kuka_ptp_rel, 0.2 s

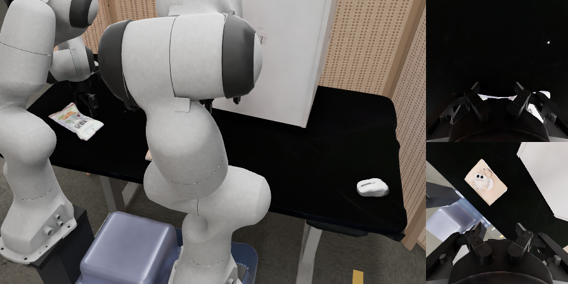R joints 6 -25 10 -149 5 125 -87, 379 -141 263, 0 0 -100, 81 -59 0, 85. L joints -12 33 33 -129 -36 152 22, 475 462 10, -2 0 -100, -32 -95 0, 85. Camera -483 -463 936, 69 28 -66, 38 -93 0

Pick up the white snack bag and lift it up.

R: GRIP(84.5)
L: PTP_REL {A1 0.29, A2 -0.99, A3 1.18, A4 -2.27, A5 -1.90, A6 0.80, A7 -2.76}
L: GRIP(85.0)
